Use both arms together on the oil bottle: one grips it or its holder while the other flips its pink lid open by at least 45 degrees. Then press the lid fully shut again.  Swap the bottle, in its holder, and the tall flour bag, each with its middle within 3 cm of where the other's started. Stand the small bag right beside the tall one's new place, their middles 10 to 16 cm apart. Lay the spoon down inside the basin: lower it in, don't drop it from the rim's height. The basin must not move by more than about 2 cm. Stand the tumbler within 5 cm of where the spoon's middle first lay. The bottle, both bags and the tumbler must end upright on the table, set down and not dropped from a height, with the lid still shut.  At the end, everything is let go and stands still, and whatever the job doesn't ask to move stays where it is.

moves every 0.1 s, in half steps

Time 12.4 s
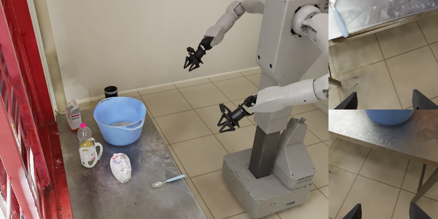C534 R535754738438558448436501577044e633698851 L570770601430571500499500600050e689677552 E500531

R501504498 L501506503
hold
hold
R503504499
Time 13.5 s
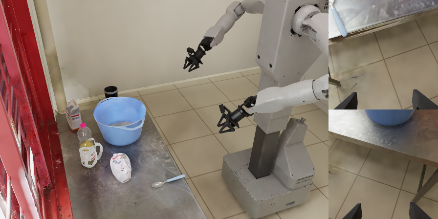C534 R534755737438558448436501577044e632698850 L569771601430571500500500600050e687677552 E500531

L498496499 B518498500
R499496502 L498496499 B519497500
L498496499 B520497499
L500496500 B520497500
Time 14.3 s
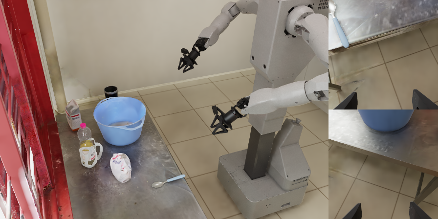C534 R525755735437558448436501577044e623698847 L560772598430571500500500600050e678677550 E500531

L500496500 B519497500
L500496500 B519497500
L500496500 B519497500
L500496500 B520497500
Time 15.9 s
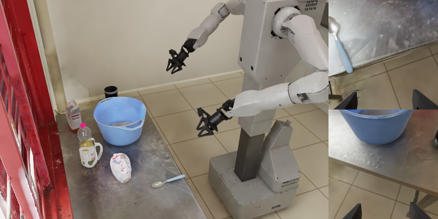C534 R506755730437558448436501577044e604698843 L541772594430571500500500600050e659677545 E500531

B520496500
R500496500 B520496500
B520497500
B520497500
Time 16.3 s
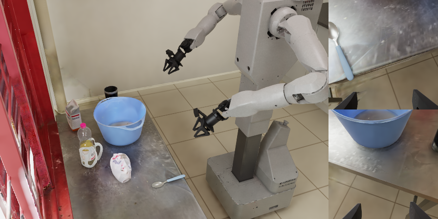C534 R501755729437558448436501577044e599698842 L536772593430571500500500600050e654677544 E500531

B519497500
B519497500
B519497500
B520497500
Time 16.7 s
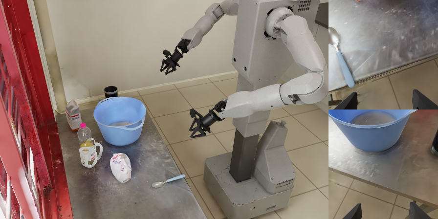C534 R496755728437558448436501577044e594698841 L531772592430571500500500600050e649677543 E500531

B520497500
B520497500
B520497500
B520497500
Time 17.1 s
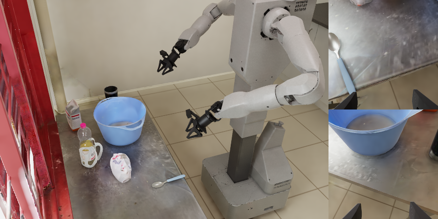C534 R491755727437558448436501577044e590698839 L526772590430571500500500600050e645677542 E500531

B519497500
B519497500
B519497500
B520497500
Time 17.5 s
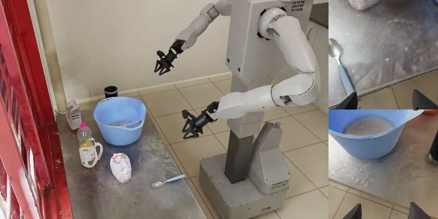C534 R487755726437558448436501577044e585698838 L522772589430571500500500600050e640677541 E500531

B520497500
B520497500
B520497500
B519497500
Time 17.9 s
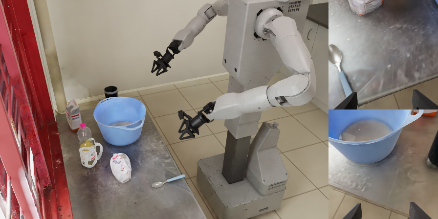C534 R482755725437558448436501577044e580698837 L517772588430571500500500600050e635677539 E500531

B519497500
B519497500
R498496499 B520497500
B520497500
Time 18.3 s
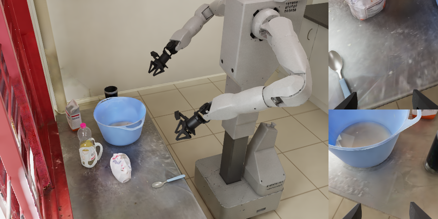C534 R477755724437558448436501577044e575698836 L512772587430571500500500600050e630677538 E500531

B520497500
B520497500
B520497500
B519497500
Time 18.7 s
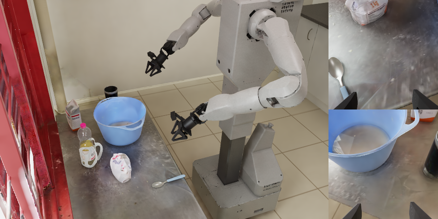C534 R472755722437558448436501577044e571698835 L507772586430571500500500600050e625677537 E500531

B519497500
B519497500
B520497500
B520497500
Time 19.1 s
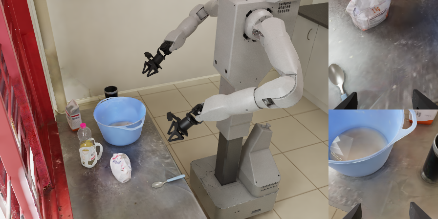C534 R467755721437558448436501577044e566698834 L503772585430571500500500600050e621677536 E500531

B520497500
B520496500
B520496500
B520496500
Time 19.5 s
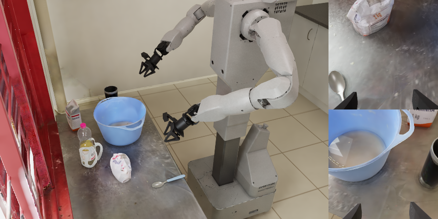C534 R463755720437558448436501577044e561698832 L498772583430571500500500600050e616677535 E500531

B520497500
B520497500
B519497500
B519497500
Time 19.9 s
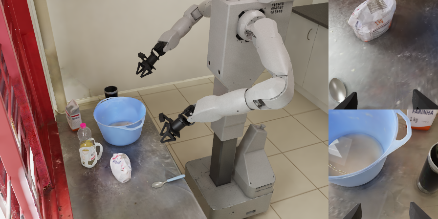C534 R458755719437558448436501577044e556698831 L493772582430571500500500600050e611677534 E500531

B519497500
B519497500
B520497500
B520497500
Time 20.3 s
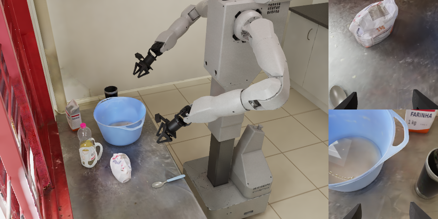C534 R453755718437558448436501577044e552698830 L488772581430571500500500600050e606677533 E500531

B520497500
B520497500
B520497500
B519497500
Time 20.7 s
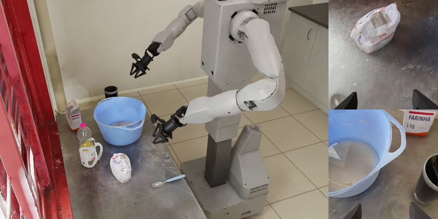C534 R448755717437558448436501577044e547698829 L483772580430571500500500600050e602677531 E500531

B519497500
B519497500
B520497500
B520497500
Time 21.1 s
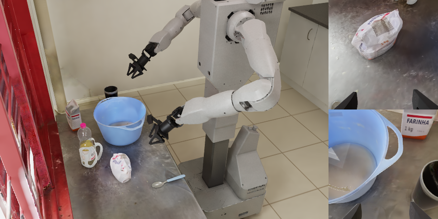C534 R444755716437558448436501577044e542698828 L479772579430571500500500600050e597677530 E500531

B520497500
B520497500
B520497500
B520497500
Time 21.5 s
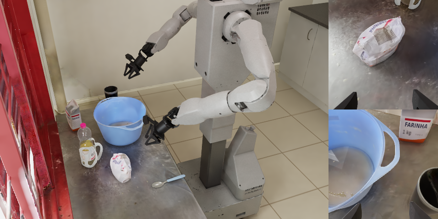C534 R439755714437558448436501577044e537698827 L474772578430571500500500600050e592677529 E500531

B520497500
B519497500
B519497500
B519497501
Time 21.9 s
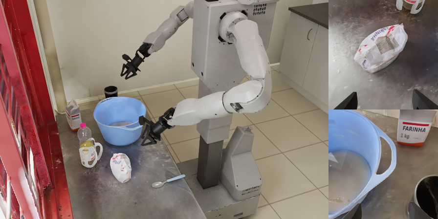C534 R434755713437558448436501577044e532698826 L469772577430571500500500600050e587677528 E500531

B520497500
B520497500
B520497500
B520497500
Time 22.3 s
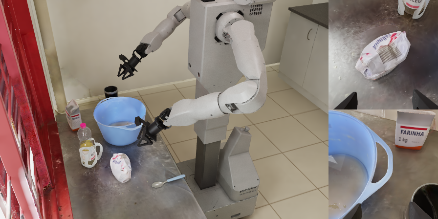C534 R429755712437558448436501577044e528698824 L464772575430571500500500600050e583677527 E500531

B519497500
B519497500
B519497500
B520497500
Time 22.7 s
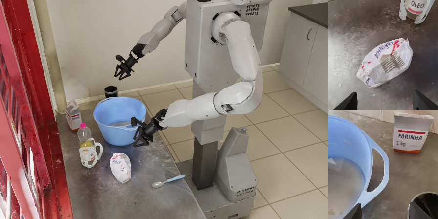C534 R425755711437558448436501577044e523698823 L460772574430571500500500600050e578677526 E500531

B520497500
B520496500
B520496500
B520496500
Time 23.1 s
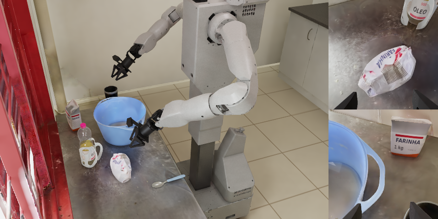C534 R420755710437558448436501577044e518698822 L455772573430571500500500600050e573677525 E500531

B520497500
B520497500
B519497500
B519497500
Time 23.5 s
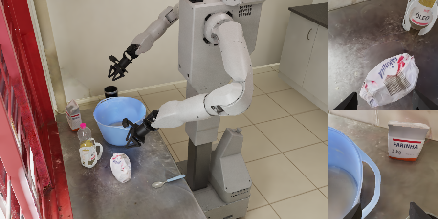C534 R415755709437558448436501577044e513698821 L450772572430571500500500600050e568677523 E500531

B519497500
B519497500
B520497500
B520497500
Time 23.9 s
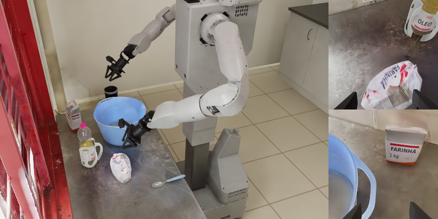C534 R410755708437558448436501577044e509698820 L445772571430571500500500600050e564677522 E500531

B520497500
B520497500
B520497501
B520497501
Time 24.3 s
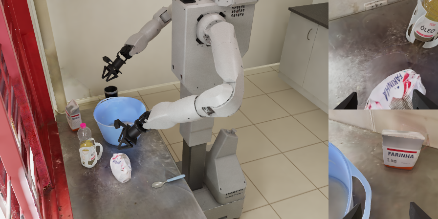C534 R405755706437558448436501577044e504698819 L441772570430571500500500600050e559677521 E500531

B520497500
B515497500
B509498500
hold
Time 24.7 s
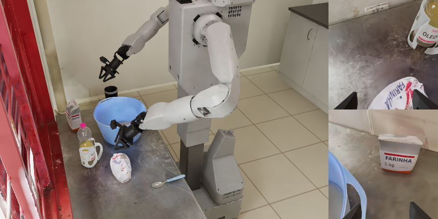C534 R402755706437558448436501577044e500698818 L437772569430571500500500600050e555677520 E500532

hold
hold
E500646
R500496500 E500646
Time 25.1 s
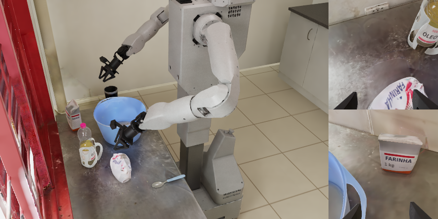C534 R401755706437558448436501577044e500698818 L437772569430571500500500600050e555677520 E500542

E500606
E500532
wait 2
L520500499501498498500
L540504495501496496500
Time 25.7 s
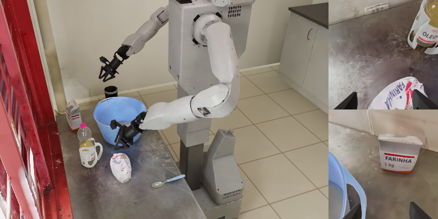C534 R401755706437558448436501577044e500698818 L438772569430572500499499600050e556677520 E500561

L565508492503490492500
L579510486502486488500e570506502
L567508490502488490500e563510503
L577512492502486488500e564506504
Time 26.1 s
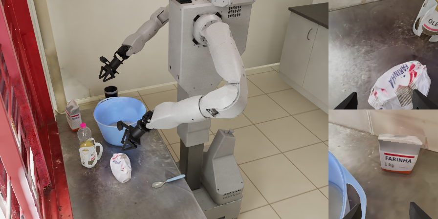C534 R402755706437558448436501577044e500698818 L447771567433574496493499600050e565678520 E500561

L596520494504484484500e566498505
L605526493504484482500
L595522490504486484500
L583510489504486489500
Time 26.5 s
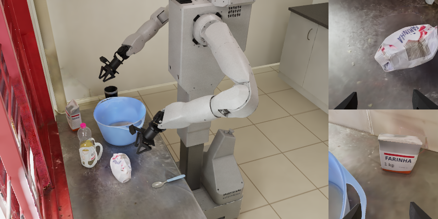C534 R402755706437558448436501577044e500698818 L465776566441581492483497598050e576677521 E500561

L574504489503488492500
L576508489501488492500e555486507
L583516489502486488500e552486508
L592520493503484486500e552484508
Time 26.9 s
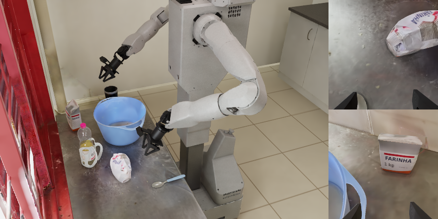C534 R402755706437558448436501577044e500698818 L474776563444582488476497597050e583674521 E500561

L608530494504482482500e552480508
L617536493505480481500e549476507
L610536489504480482500e542474507
L597534490504482484500
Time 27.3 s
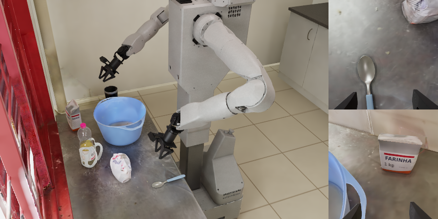C534 R402755706437558448436501577044e500698818 L493783562455588485465497593050e590671522 E500561

L575526493503484486500
L546514495501490492500
L533516497502492494500
L530522498502492494500
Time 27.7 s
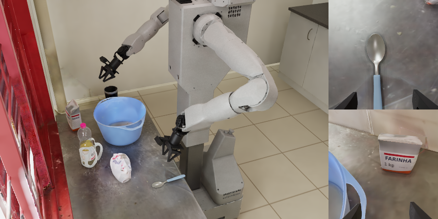C534 R402755706437558448436501577044e500698818 L501787562460590484458498591050e593670523 E500561

L530524498500494494500
L520514497
L507512498
L502514501
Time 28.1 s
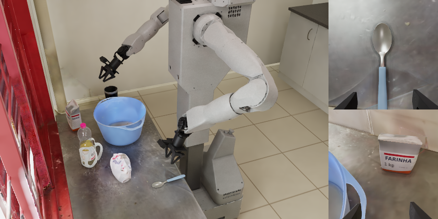C534 R402755706437558448436501577044e500698818 L504790561463591483456499590050e593670523 E500561

L502518501
L503516503
L504516501
L502514501
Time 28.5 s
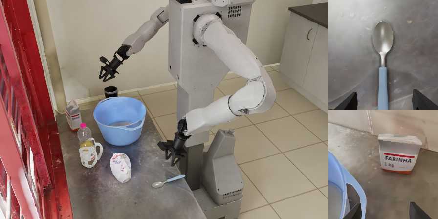C534 R402755706437558448436501577044e500698818 L505793561463591482456499590050e592672523 E500561

L504514501
L503508503
hold
hold
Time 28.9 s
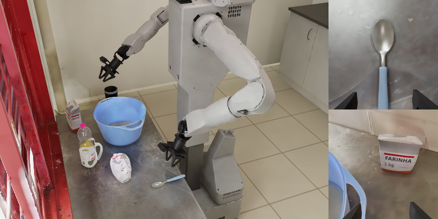C534 R402755706437558448436501577044e500698818 L505795561463591482456499590050e591674523 E500561

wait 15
L498496499
hold
hold
hold
hold
hold
hold
L501518498
L503538499500502500500
L506562500
L507572505502504501500
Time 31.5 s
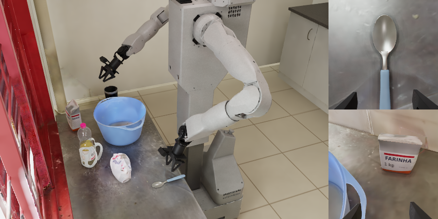C534 R402755706437558448436501577044e500698818 L505803560463591483457499590050e589678524 E500561

L503560503
L503554503e493542512
L501550503e497540514
L507556505e497542514
